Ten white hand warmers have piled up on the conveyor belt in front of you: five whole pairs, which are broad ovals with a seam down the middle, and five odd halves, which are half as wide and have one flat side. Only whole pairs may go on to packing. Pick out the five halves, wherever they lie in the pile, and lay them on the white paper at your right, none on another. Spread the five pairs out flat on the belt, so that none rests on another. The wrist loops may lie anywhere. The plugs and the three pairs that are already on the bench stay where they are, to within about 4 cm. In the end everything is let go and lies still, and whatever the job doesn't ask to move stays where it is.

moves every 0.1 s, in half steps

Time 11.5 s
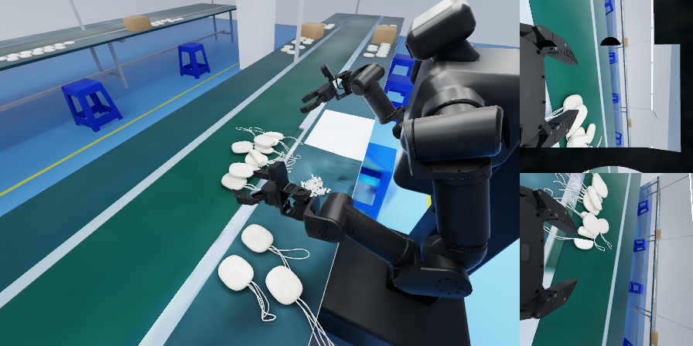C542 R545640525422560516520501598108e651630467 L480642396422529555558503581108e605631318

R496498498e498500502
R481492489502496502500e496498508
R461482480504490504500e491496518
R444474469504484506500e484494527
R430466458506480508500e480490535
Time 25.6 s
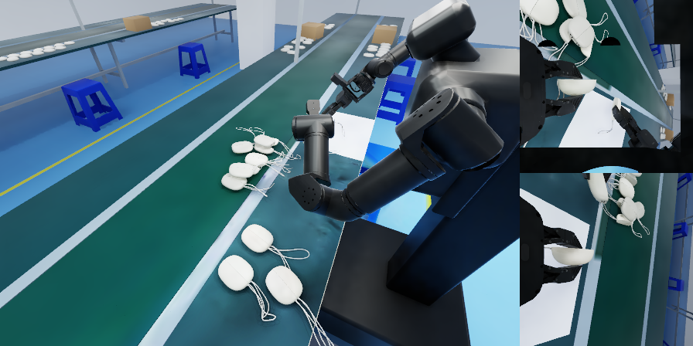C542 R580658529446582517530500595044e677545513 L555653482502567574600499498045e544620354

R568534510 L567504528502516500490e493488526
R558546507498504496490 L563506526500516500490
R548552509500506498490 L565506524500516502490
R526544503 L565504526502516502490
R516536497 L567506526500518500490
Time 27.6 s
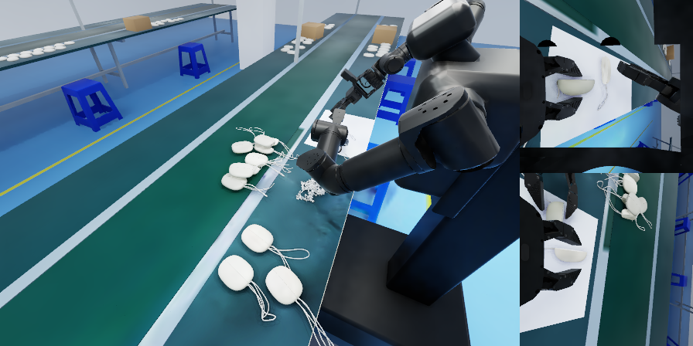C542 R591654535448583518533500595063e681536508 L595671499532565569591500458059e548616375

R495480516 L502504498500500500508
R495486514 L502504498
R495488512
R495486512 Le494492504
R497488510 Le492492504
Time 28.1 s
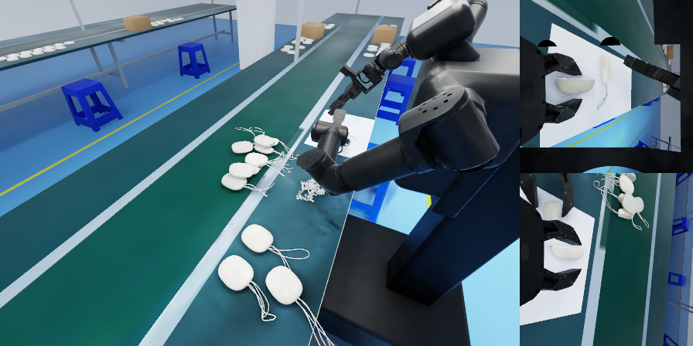C542 R590651537448583518532500595063e682534507 L596672498532565569591500458064e548616375

R497488510 L496500500
R497488512
R497488512
R498494506
hold
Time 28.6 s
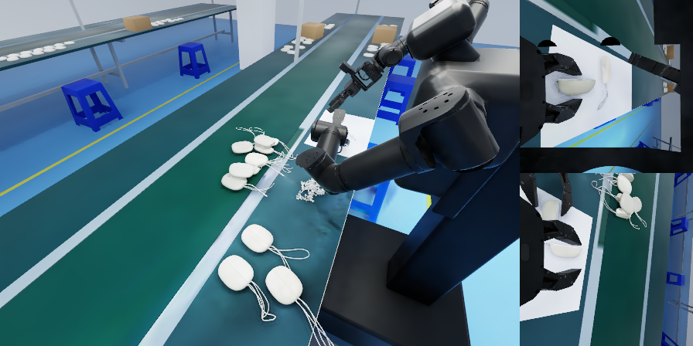C542 R589648539448583518532500595063e682533506 L596672498532565569591500458064e547615375

hold
hold
L496482494
L493464486
L487450485500500500540
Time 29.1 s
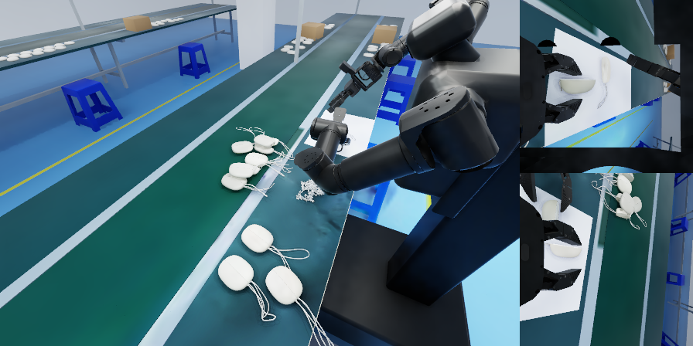C542 R589648539448583518533500595063e682533506 L595668496532566568591500458068e545614373

L485448485502498500540
L471450480502486500535
L462454472498476500517
L456458469498476498506
L454464469500478496500
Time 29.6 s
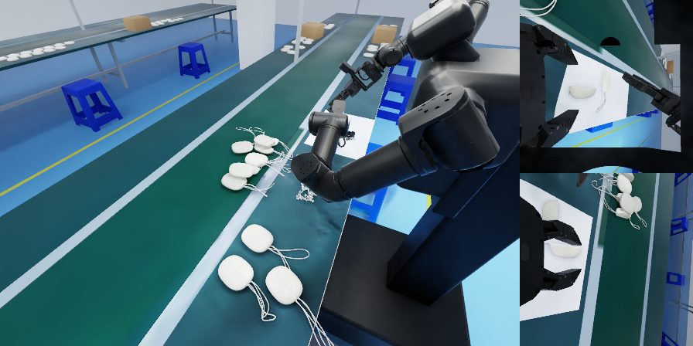C542 R589648539448583518533500595063e682533506 L585657489521567571596500473108e543616366

L446476467500474498500
L446482467500472498500
L446486467498470496500
L442488467498468498500
R483500487500502500540 L444490469498470498500e512516465
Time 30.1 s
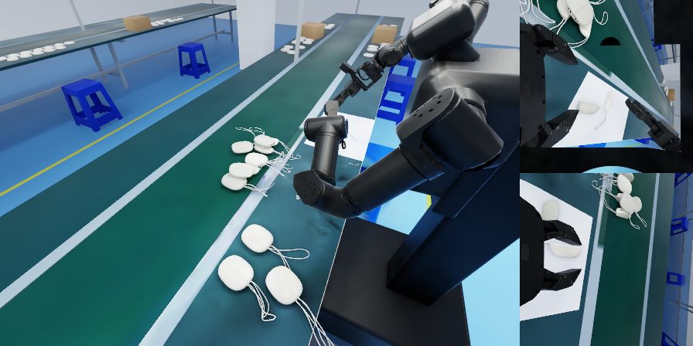C542 R589648539448583519533500594067e682534507 L570654480501568573600499499108e546621356

R463500474500504502540 L444494467498472496500e508512464
R442498457496504504535 L438496468500472498500
R437498454496504502518 L440496466498472498500
R433496454498504502507 L444496467498472498500
R433496452496504504500 L442494467500472498500
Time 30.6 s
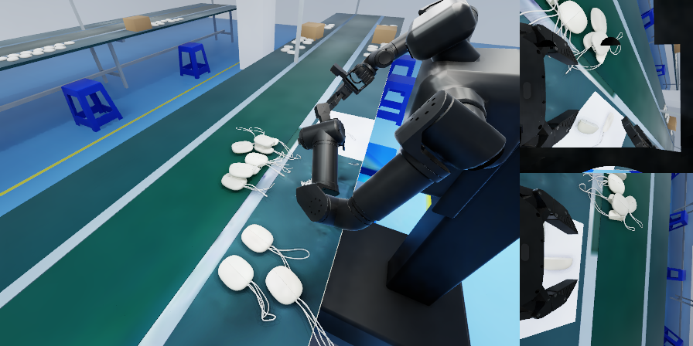C542 R577649531449584521539501592108e678542512 L555653472483569570597498525108e549625348

R435498452496504504500 L442498465498472498500
R435498454498504504500 L440496466498472498500
R433496452496504504500 L440496466498472498500
R435496452496506504500 L440498466498472498500
R435496454498506504500 L440498466498472498500
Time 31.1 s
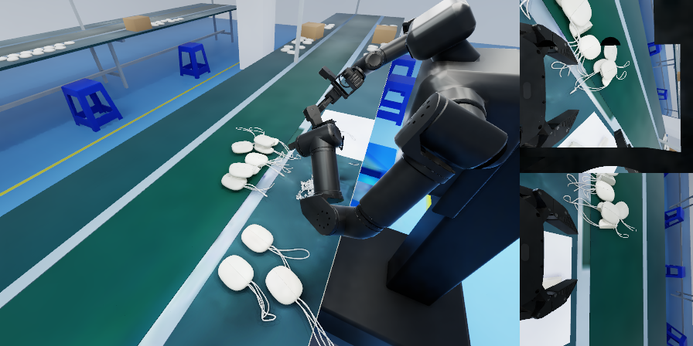C542 R561649520449583522545504589108e669555517 L539652463467571562587498549108e553627343

R435498452496504502500 L440496464498472498500e505502482
R435496454496504502500 L440496464500472498500e503502484
R432494456496506504500 L440498466498472498500
R435496454496506504500 L442498465498472498500
R435498454496504504500 L440496466498472498500
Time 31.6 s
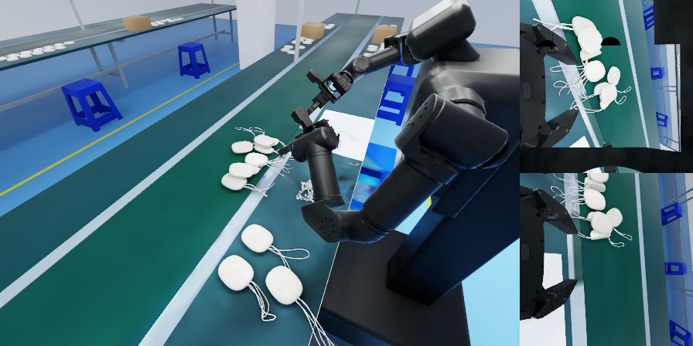C542 R546649510450584523550506586108e656572519 L523651454453572550572499569108e555628341

R435498454496504504500 L442498467498472498500
R437496454498506502500 L440498466500472498500
R437496454498506502500 L442500465498472498500
R435498452496506504500 L440498464498472498500
R437498454496506504500 L442498469500472496500
